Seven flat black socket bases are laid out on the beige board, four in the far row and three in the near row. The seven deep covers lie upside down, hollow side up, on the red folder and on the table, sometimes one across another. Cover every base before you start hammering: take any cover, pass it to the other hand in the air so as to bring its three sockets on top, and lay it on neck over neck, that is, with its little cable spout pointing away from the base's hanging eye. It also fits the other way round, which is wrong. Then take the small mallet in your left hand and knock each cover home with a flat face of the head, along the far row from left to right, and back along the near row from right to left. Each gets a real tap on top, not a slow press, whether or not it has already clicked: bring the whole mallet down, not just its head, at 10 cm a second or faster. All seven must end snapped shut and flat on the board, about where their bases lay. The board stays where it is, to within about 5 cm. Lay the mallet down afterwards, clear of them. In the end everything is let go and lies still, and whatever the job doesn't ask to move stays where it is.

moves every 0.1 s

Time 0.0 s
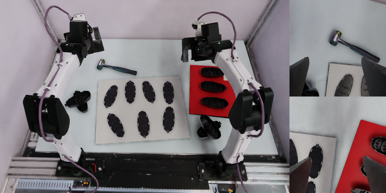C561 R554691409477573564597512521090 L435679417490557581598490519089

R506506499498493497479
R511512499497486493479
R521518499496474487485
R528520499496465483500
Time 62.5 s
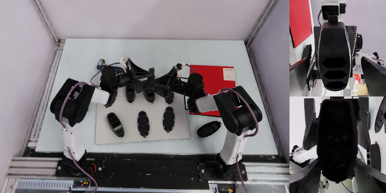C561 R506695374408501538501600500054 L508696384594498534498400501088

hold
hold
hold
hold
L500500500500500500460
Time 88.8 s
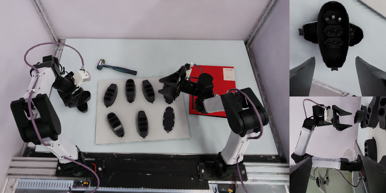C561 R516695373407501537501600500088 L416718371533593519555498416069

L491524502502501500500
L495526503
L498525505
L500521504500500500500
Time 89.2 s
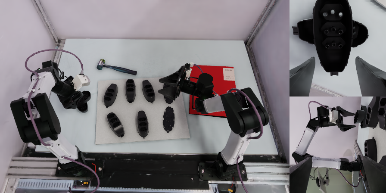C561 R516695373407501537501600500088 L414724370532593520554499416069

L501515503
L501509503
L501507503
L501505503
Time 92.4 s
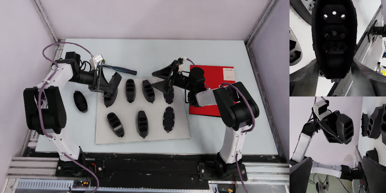C561 R508695381408500538500600501088 L464705374587547514549419467051

L559455517493485464490
L550454518497486469490
L544455520499485471490
L545462518497485471490
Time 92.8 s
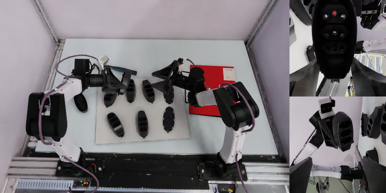C561 R508695381408500538500600500088 L478701376593528523532406486051

L547466515495485470490
L549465512494485469490
L551467511493484468490
L545476509493486473490
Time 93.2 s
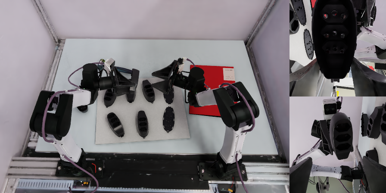C561 R508695381408500538500600500088 L490699376595513528514401498051

L537481506495488478490
L522478507500491484490
L507474510506493490490
L499474512509493493490
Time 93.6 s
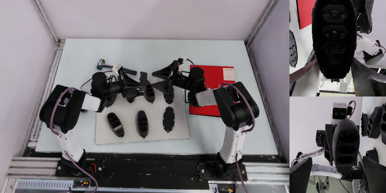C561 R508695381408500538500600500088 L498699374595505530502400508051

L498480510509494496490
L498483509508495497490
L498485509508495497490
L502482511509495497490
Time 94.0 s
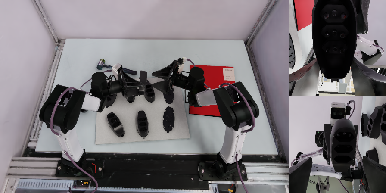C561 R508695381408500538500600500088 L498698374595503531500400508051

L506479514511494497490
L514482513510494497490
L520483514509495497490
L527486510508496497490
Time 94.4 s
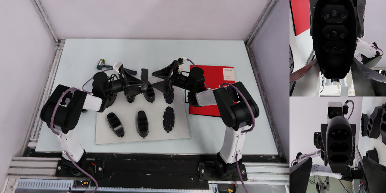C561 R508695381408500538500600500088 L501696376594501534499400505051

L528491509507497498490
L522495506505497498490
L516496505504498499490
L509493506505497498490
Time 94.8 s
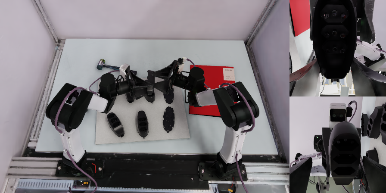C561 R508695381408500538500600500088 L508698375594502533500400506051

L506490507506497498490
L504490508506497498490
L504490507506498498490
L504489507506498498490
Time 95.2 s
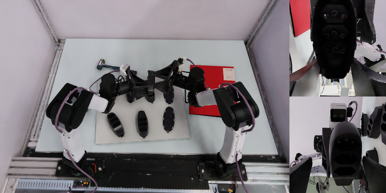C561 R508695381408500538500600500088 L508698375594502534500400506051

L504489507506498498490
L503489506506498498490
L502491505505499498490
L501495503
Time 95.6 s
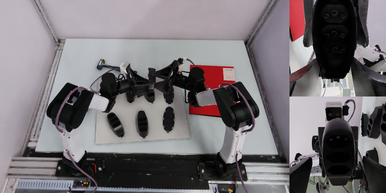C561 R508695381408500538500600500088 L509696376594499535498400501051

L500499501
hold
hold
hold
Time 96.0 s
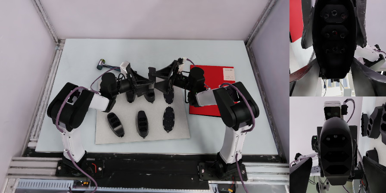C561 R508695381408500538500600500088 L509695377594498535498400500051

hold
R500500500500500500460
R500500500500500500460
R500500500500500500460
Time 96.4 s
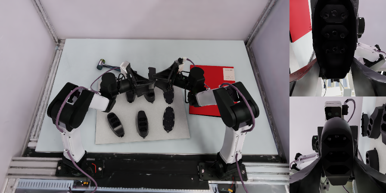C561 R508695382408500538500600500053 L509696377594498535498400500051

R500501500500500499460
R500501500500500499460
R500501500500500499460
hold
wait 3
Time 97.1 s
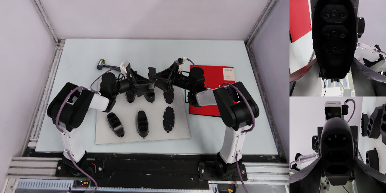C561 R508695382408500538500600500053 L509696377594498535498400500051

L500501499499500501518
L500501499500500501518
L500501499500500501518
R500497499
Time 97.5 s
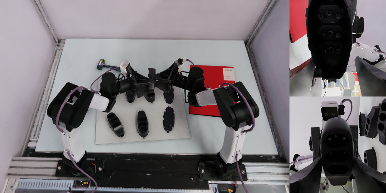C561 R508697382408503538502600499053 L509696377593498535498400500068

R500495500
R500494499
R500494499
R509493496502499502490 L488504495498501502500
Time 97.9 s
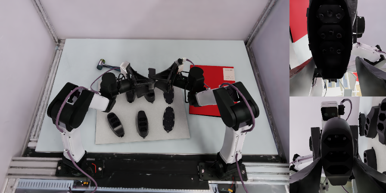C561 R508697382408503538502600499053 L509696377594499535499400500068

R518492493503498501490 L477506492497502504500
R523502495501499495490 L460517488493501511500
R526513495498499489490 L447522489491499517500
R526521500497500478490 L438519491492497524500
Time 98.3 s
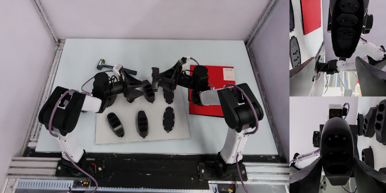C561 R513696382408506539507600501053 L498700375592511537509401506068

R524529501496501468490 L436518491491496530500
R521532497496499459490 L431525488488495537500
R519532492497497453490 L428530486486493542500
R525541491494497447490 L418534485484491548500
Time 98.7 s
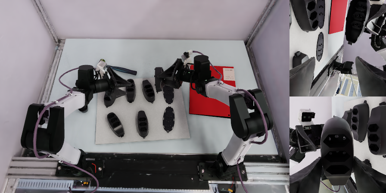C561 R517699385415535540539592503053 L478703376581539544538408511068

R532553490491498442490 L408537482482489553500
R536551490491499440490 L401538481480489556500
R540547491492500440490 L399539481479489556500
R541544493492501440490 L401535482480489555500
